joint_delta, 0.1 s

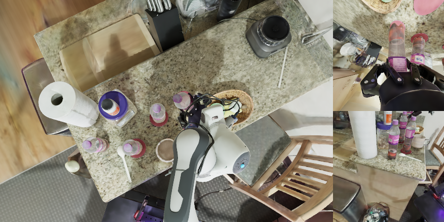R joints -21 4 18 -114 57 137 -114, 683 62 200, 51 54 -67, -85 41 -32, 59. Camera 487 80 1079, 16 5 -99, 28 -96 0

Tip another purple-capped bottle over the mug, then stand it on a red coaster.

R487599498592557425537460
